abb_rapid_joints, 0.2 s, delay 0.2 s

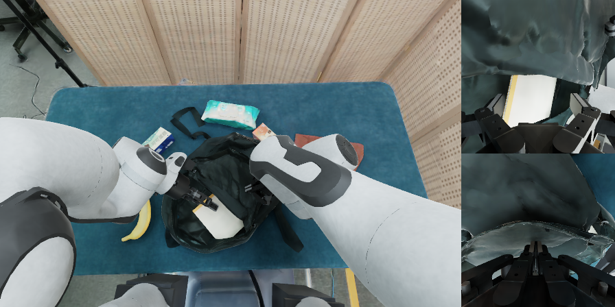R joints 8 -4 13 -155 60 144 7, 357 -46 131, -5 51 -86, -99 -11 0, 1. L joints -1 13 -4 -151 -61 126 27, 310 84 66, -28 -70 -66, -27 -61 75, 85. Camera 172 -3 856, 38 3 -93, 7 -100 -1
T_ROB_R: MoveAbsJ [7.8,-4.0,13.2,-155.2,60.0,144.0,7.5], vmax, fine, tool0;
T_ROB_R: g_MoveTo 1.3;
T_ROB_L: MoveAbsJ [-0.6,12.9,-4.3,-151.4,-60.8,126.1,27.3], vmax, fine, tool0;
T_ROB_L: g_MoveTo 85.0;

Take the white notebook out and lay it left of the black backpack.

T_ROB_R: MoveAbsJ [7.9,-2.0,13.4,-154.9,60.2,145.9,6.9], vmax, fine, tool0;
T_ROB_R: g_MoveTo 0.0;
T_ROB_L: MoveAbsJ [1.5,14.4,-4.1,-151.0,-62.0,119.5,32.0], vmax, fine, tool0;
